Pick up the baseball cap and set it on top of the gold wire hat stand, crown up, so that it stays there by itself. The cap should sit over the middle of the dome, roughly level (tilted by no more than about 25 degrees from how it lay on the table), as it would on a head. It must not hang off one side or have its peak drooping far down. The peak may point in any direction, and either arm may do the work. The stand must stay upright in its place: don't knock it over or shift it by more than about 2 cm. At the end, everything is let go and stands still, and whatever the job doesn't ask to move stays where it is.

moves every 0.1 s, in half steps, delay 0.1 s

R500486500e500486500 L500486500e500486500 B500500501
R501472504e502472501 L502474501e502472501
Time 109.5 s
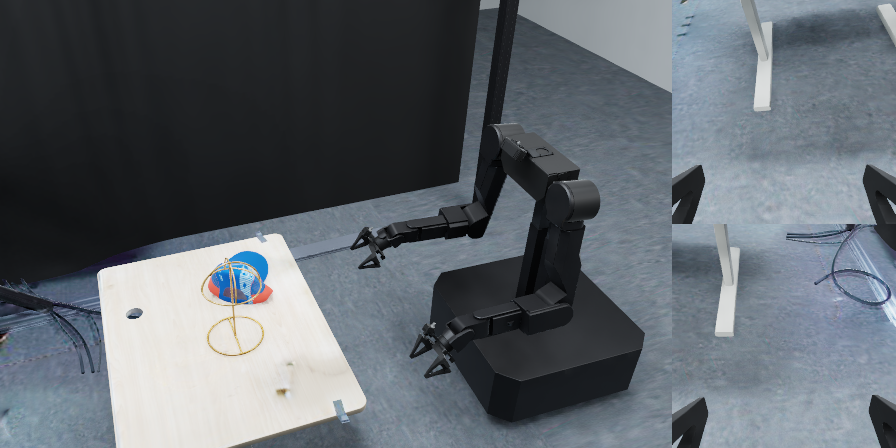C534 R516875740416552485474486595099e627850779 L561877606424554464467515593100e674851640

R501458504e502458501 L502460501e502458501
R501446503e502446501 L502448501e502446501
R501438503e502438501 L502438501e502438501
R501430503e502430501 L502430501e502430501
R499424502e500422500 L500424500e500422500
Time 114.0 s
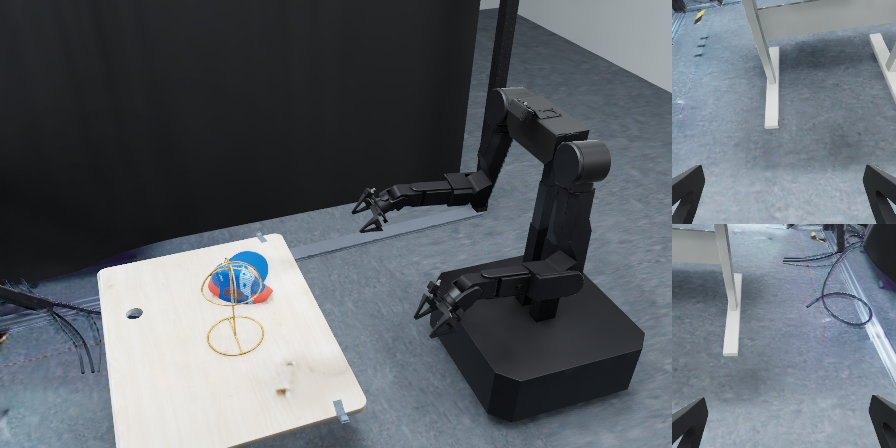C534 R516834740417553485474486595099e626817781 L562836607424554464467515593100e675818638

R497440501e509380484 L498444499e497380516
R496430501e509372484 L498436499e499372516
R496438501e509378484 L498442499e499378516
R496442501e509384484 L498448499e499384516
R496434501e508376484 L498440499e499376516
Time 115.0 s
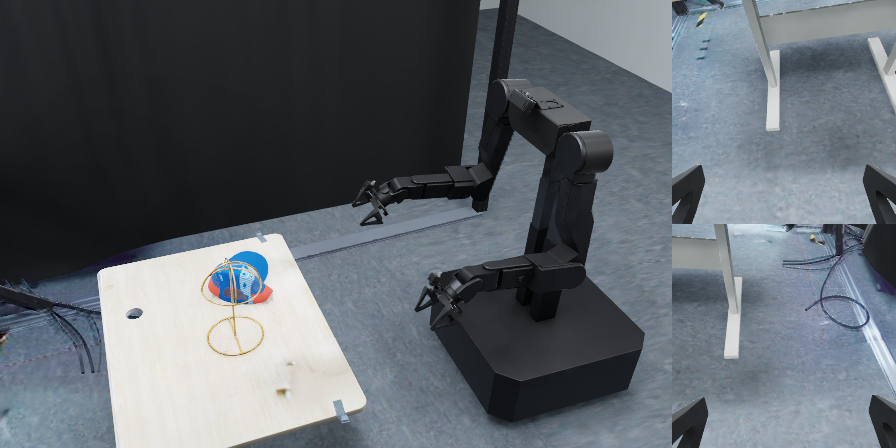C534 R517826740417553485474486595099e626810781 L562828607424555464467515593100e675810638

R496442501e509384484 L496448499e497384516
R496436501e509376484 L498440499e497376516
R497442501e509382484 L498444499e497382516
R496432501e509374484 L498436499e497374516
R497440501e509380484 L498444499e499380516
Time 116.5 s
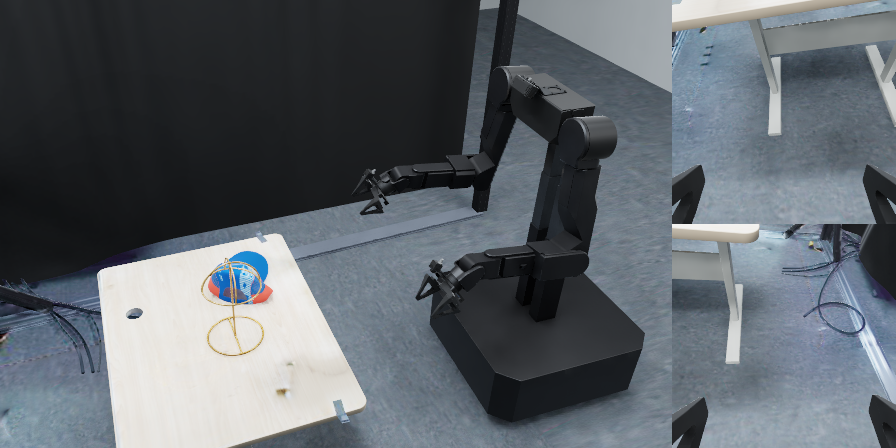C534 R516815740416552485474486595099e626799781 L562817607424554464467515593100e675799638

R499462502e509402486 L500466500e499402516
R499466504e509408486 L500466500e497406514
R499466502e507414485 L500466500e499412515
R499466502e507420485 L500466500e497418514
R500464500e506424487 L499466502e497424514
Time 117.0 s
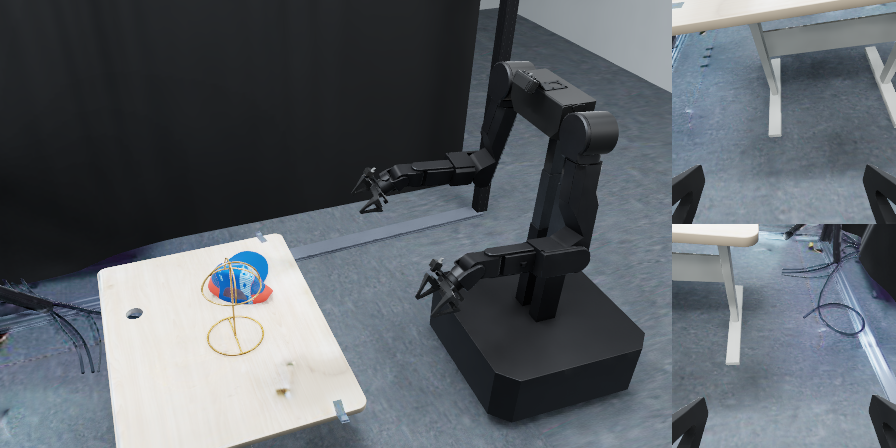C534 R516814740416553485474486595099e626795781 L561816606424554464467515593100e675795638

R500466500e506430489 L501466503e497430514
R500466500e505436491 L503466499e499436510
R502468501e504442493 L501466496e500440506
R502466501e504446495 L501466498e498446506
R502466501e503452497 L499466502e498452506
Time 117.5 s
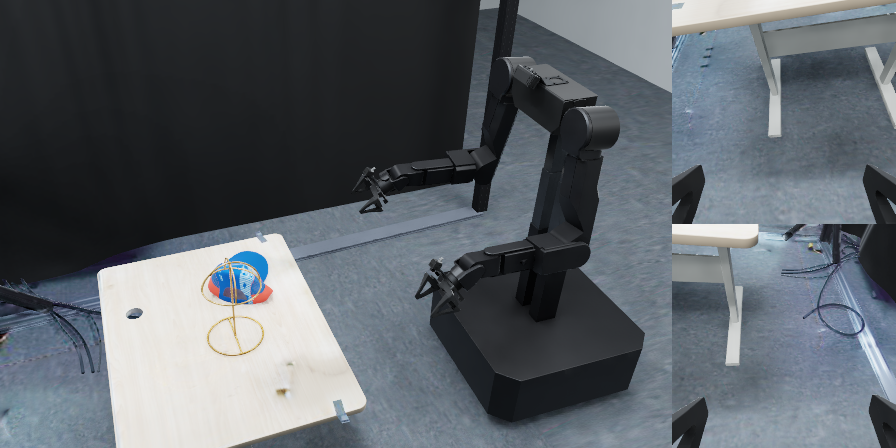C534 R516814740416552485474486596099e627792780 L561816606424554464467515593100e674792639

R500468500e503458499 L499464502e499458504
R500470500e501464498 L500466500e500462500
R500474500e500468500 L501472498e500468500
R500476500e500474500 L501478498e500474500
R500482500 L501484498e500480500
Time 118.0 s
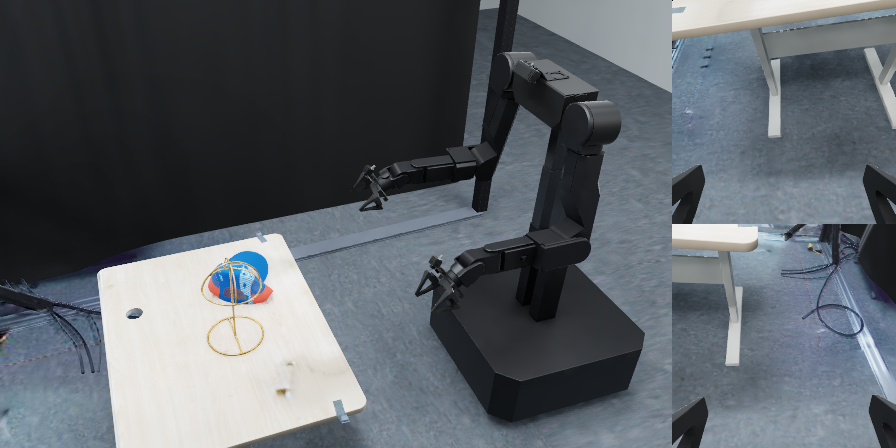C534 R516811740416553485474486596099e627788779 L561813607424554464467515593100e674788640

R500488500 L501488498
R500492500 L500492500
R500494500
R500494500
R500494500
R500494500
R500496500
hold
R500456500
R500416500
R492372497497500508500
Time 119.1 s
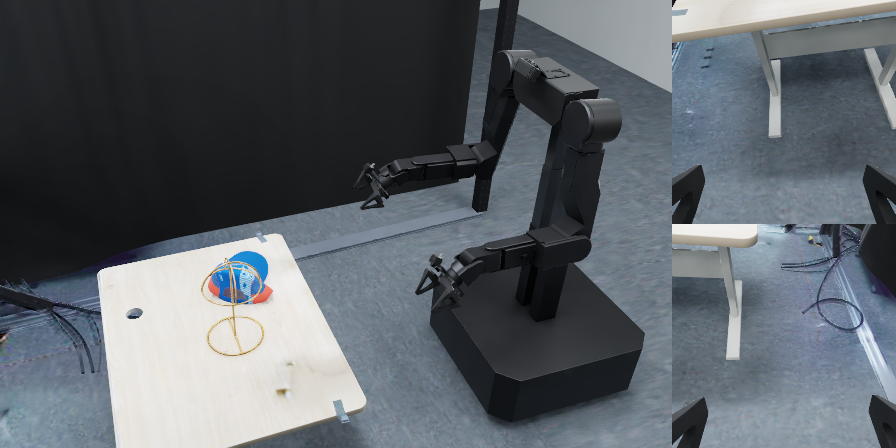C534 R517808740418556486474486595099e626786779 L561812607424554464467515593100e674787640

R490364499497498509500
R485360499496498511500
R487362500499500510500
R491406497497498509500
R489446494496498511500
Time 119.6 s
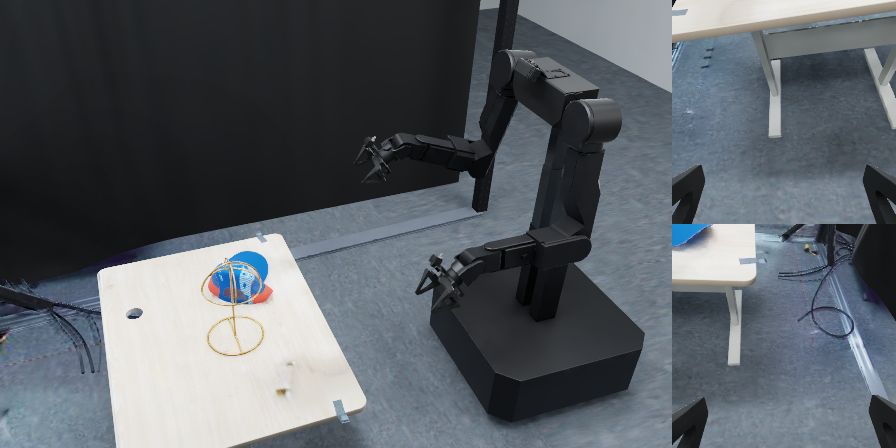C534 R517783740418555486474485595099e622785780 L561812607424554464467515593100e674787640

R496486499
R498494499
R498494499
R498494499
R498496499
hold
hold
R499496502
R499496502
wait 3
B505498506
B509496511
B514495516
B517494519
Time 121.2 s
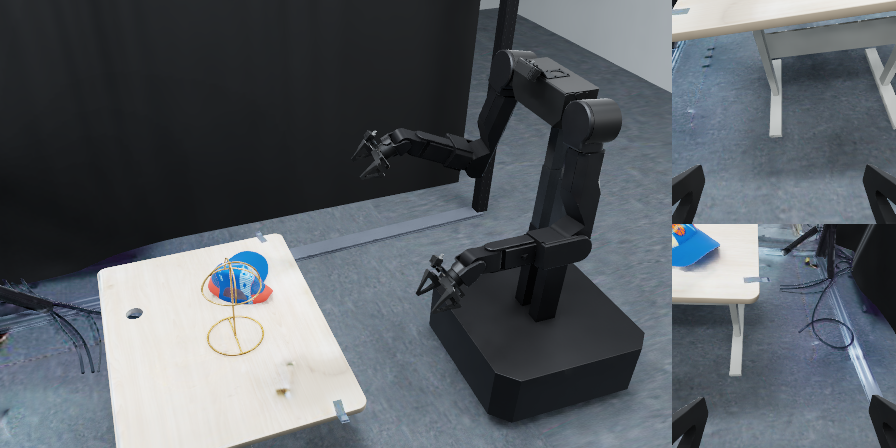C534 R515779738416552484473485595099e619785780 L562812606424554464466515593100e674787640

B519493520
B519493520
B519493519
B519493519
B520493519
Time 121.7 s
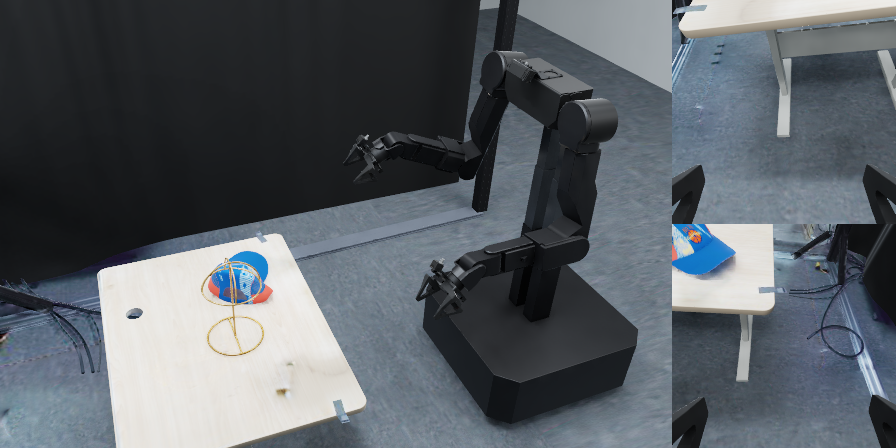C534 R509779730417552480468485594099e610785776 L562812600426554460462515591100e672787639

B520493519
B520493519
B519493519
B519492520
B519492520
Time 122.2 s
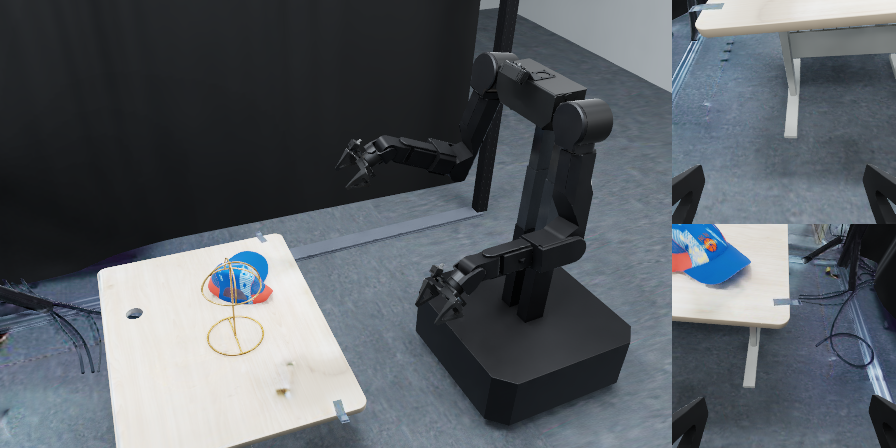C534 R502779722418552476464486592099e601785773 L561812594428554457457515589100e670787639

B519492520
B519493519
B519493519
B519493519
B519493519
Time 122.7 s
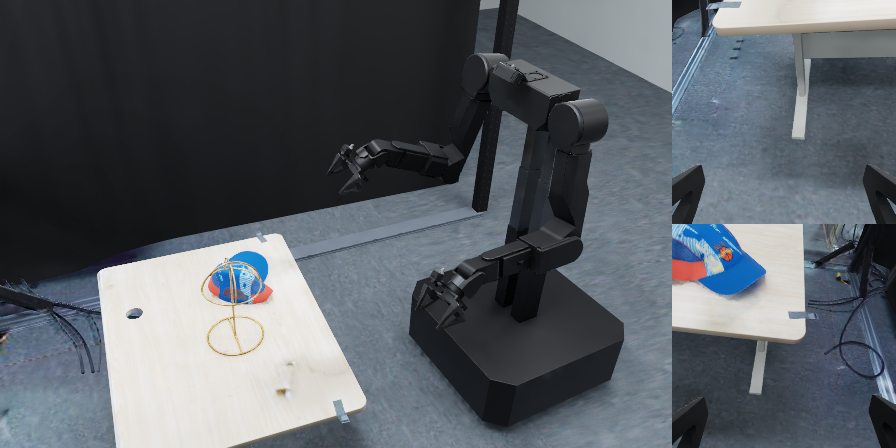C534 R496779713419552472460486590099e593785769 L561812588430554453453515587100e668787638

B519493520
B519493520
B519493520
B519493519
B519492519
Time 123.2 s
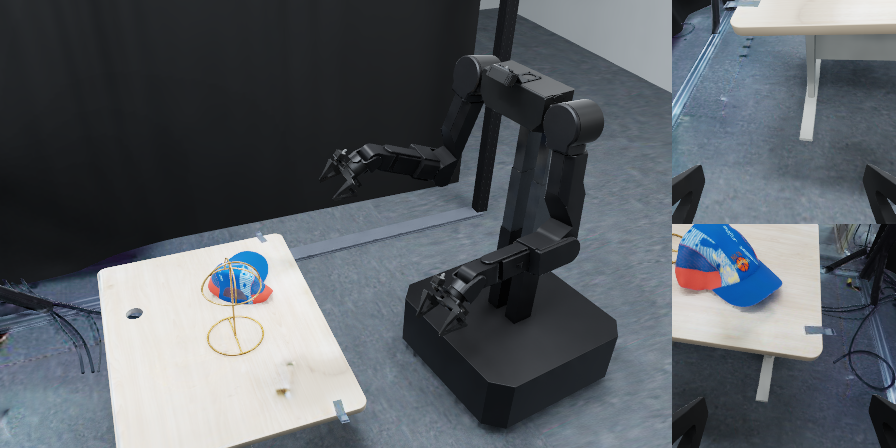C534 R490779703421552468455486588099e584785764 L562812582433554450449515585100e665787637

B519492519
B519492519
B520493519
B520493520
B520493520
